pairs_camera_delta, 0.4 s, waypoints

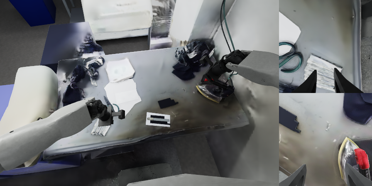R 387 -89 810, -21 29 93, 68 -64 35, 58. L -161 160 788, 19 47 86, 4 87 -48, 25. Base. Head -8 61. Camera 903, 0 -48 -88

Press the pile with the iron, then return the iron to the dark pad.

done
